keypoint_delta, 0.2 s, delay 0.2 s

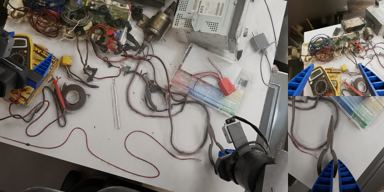R 212 952 -1, -17 96 24, 94 8 33, 9. L -267 807 243, 40 61 69, 86 1 -50, 102. Camera 1000, 0 99 16, 100 0 0

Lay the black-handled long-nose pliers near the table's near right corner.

R530514480504498509487498500
